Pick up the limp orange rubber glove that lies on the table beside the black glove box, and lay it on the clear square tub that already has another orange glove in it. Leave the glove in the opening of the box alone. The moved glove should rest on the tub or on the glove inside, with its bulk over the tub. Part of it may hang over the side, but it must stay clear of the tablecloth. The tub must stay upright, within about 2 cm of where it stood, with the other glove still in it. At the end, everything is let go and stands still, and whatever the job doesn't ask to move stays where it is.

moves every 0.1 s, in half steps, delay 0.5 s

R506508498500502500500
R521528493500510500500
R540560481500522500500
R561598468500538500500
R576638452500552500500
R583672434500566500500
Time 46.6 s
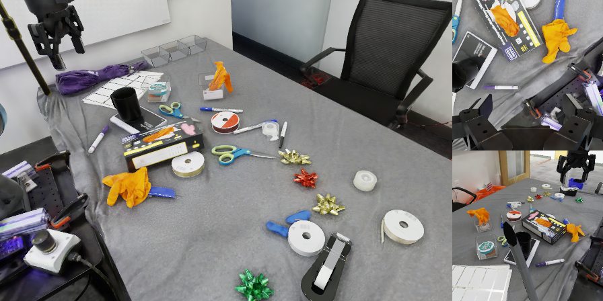C543 R402570409498600500489500401085

R580698421498576501500
R567714408498584501500
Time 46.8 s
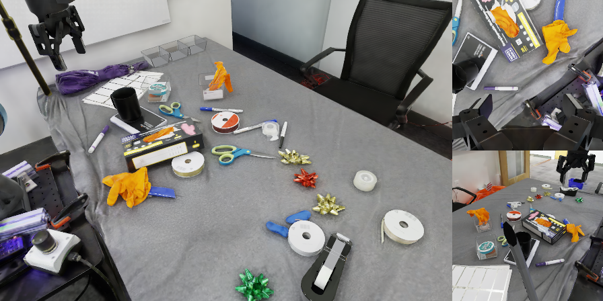C543 R404571408498600500487500401085

R547720400498588501500
R524718396500588500500
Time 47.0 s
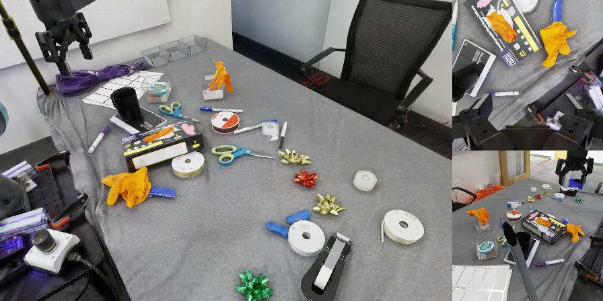C543 R408577407499600500479500402085

R502706399500586500500
R484686408500580500500
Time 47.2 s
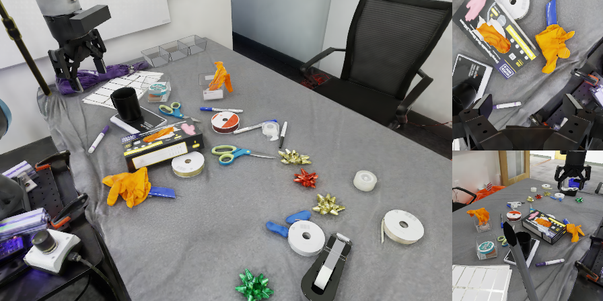C543 R414588403499600500466500406085

R472658421500572500500
R464628436500560500500
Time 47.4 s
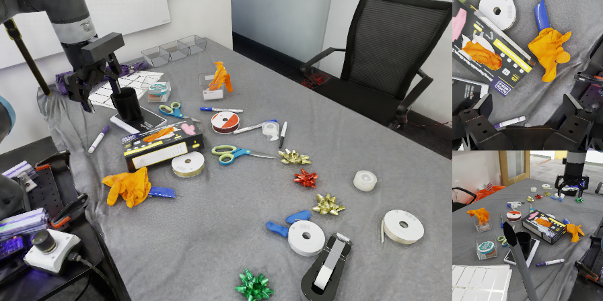C543 R418600397499600500450500414085

R467592455500544500500
R473560471500528500500
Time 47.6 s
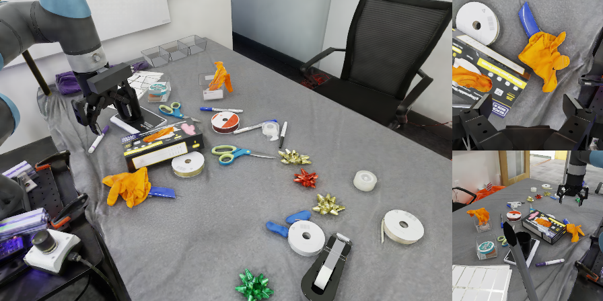C543 R420616389500600500431500427085

R481536483501516502500
R487522492499508503500
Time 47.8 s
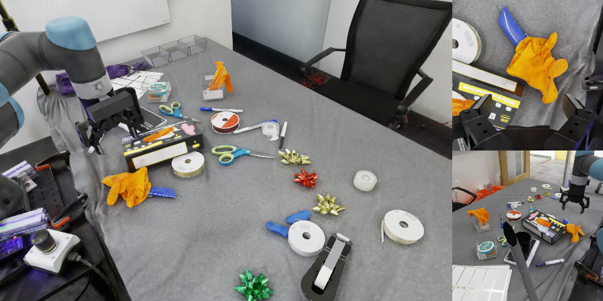C543 R420624385500600500423500436085

R490512497
R491508499
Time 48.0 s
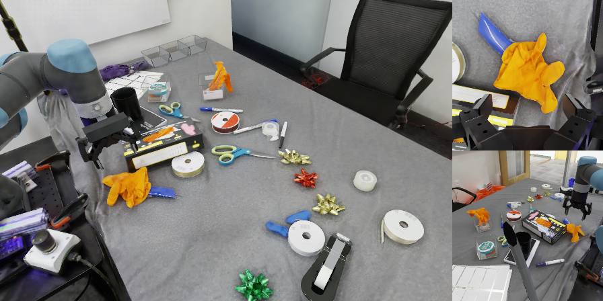C543 R418631382501600500416501446085

R491506499
R494506500
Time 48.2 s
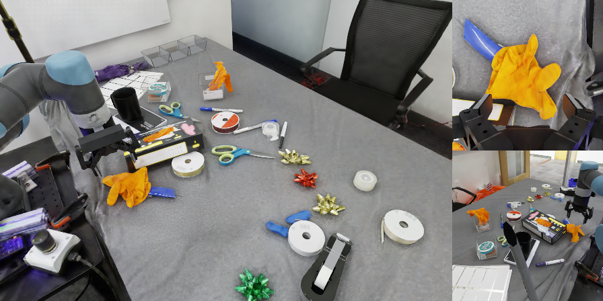C543 R417634380501600500413501450085

R494504500
R496502501
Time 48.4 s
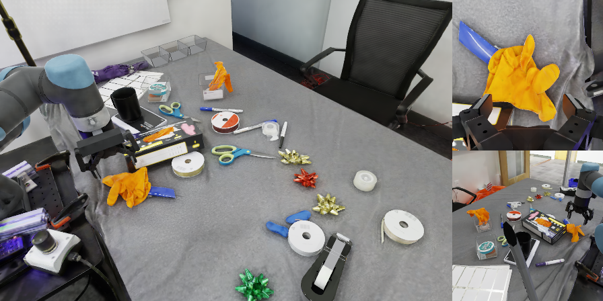C543 R416635380501600500413501451085

hold
hold
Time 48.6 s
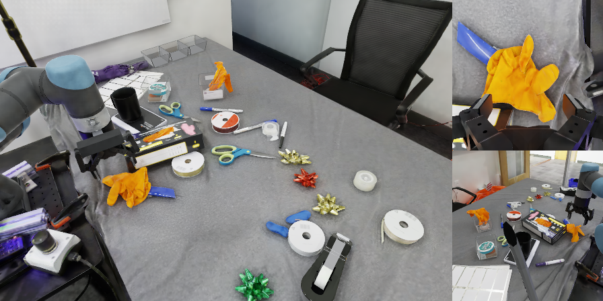C543 R416635380500600500412500452085

hold
hold
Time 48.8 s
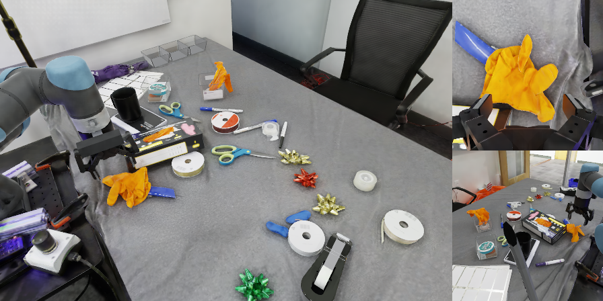C543 R416636380500600500412500452085

R502512499
R502522499
